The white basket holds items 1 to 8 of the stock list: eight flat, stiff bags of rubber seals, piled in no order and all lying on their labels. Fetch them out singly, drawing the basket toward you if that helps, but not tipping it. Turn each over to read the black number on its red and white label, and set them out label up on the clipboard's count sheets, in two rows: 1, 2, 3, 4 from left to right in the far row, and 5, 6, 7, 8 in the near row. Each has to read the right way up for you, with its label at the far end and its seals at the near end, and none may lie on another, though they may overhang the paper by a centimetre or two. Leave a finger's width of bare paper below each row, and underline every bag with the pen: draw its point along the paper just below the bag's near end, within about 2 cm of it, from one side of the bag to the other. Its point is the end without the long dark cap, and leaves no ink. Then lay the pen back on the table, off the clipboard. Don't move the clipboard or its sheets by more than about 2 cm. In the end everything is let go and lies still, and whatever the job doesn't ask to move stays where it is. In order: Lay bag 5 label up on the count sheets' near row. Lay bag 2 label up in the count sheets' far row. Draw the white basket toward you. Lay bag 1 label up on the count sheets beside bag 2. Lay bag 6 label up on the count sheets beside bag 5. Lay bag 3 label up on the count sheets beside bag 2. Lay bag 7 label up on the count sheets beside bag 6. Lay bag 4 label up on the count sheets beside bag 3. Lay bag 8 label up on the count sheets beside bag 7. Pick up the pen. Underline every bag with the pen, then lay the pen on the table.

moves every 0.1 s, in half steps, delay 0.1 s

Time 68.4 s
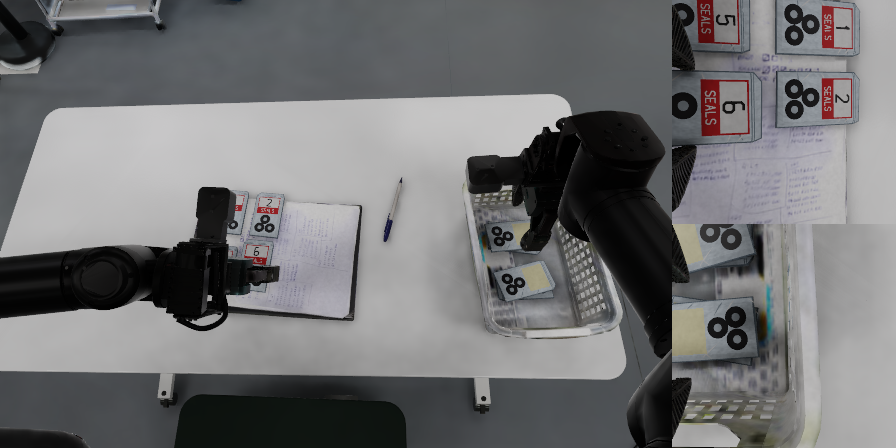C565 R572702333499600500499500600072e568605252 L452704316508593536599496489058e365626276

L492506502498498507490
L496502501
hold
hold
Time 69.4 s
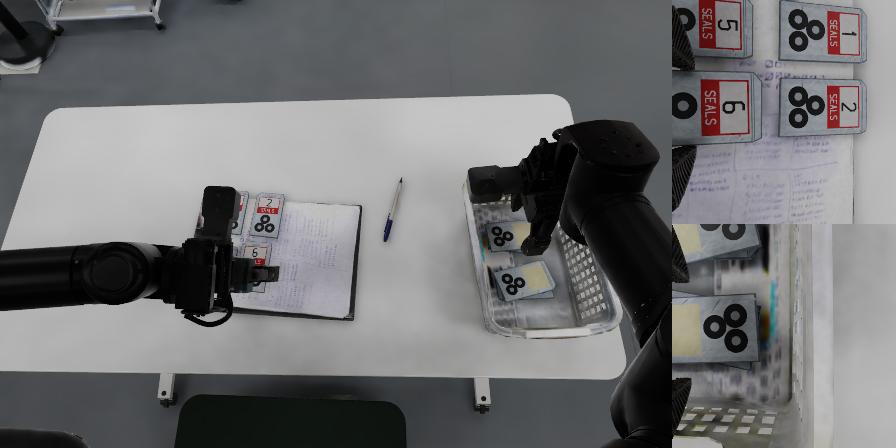C565 R574709333500600500495500600072e566608255 L451707317504594534600500490058e367624278

R510524498500498500500 L499534496e510498506
R504512501 L500520498
R504508499 L500512500
R500504500500498500471 L502506500500500500514
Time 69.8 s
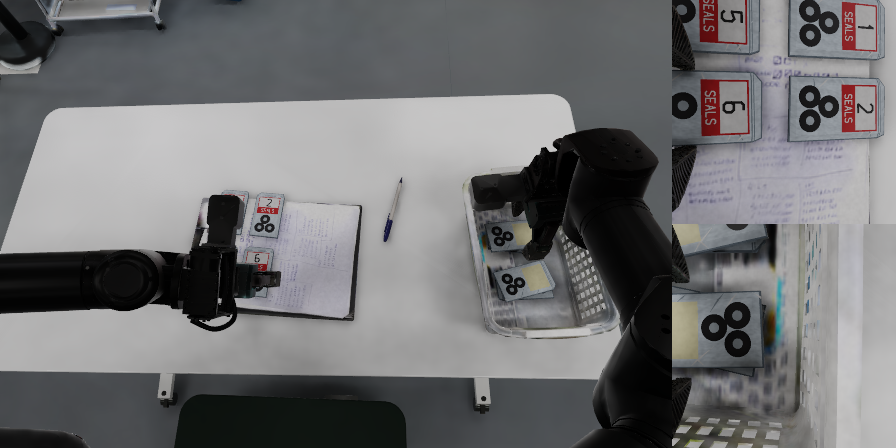C565 R575713333500600500493500600072e564610257 L451713316504594534600500490058e368624278

R500500500500498500470 L502504500500500500506
R500500500500500500476
R500500500500500500486
R500500500500500500486
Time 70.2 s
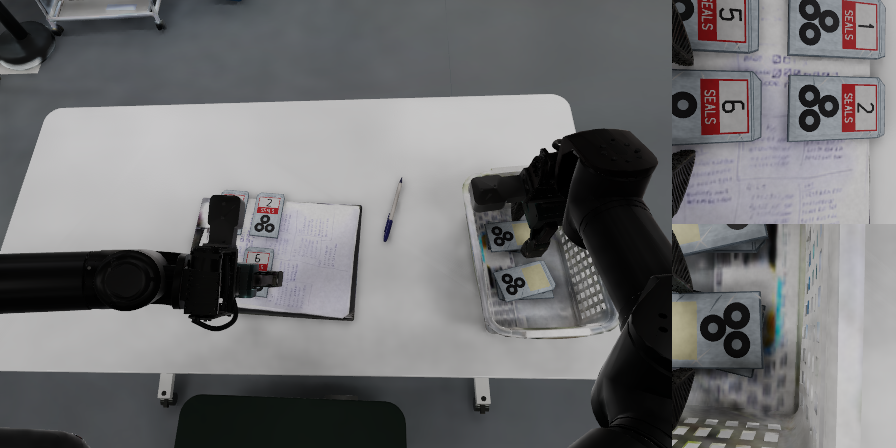C565 R575714333500600500492500600058e564610256 L451713316503594534600500490064e368624278

R500500500500500500486
R498474499503500503490 L501482498
R496448499508498506490 L500464498
R493428498516496513490 L512462497495502487500
R489422497519494518490 L524470496488502476500e473476501
R491438496516494514490 L517480496487500481500e480480501
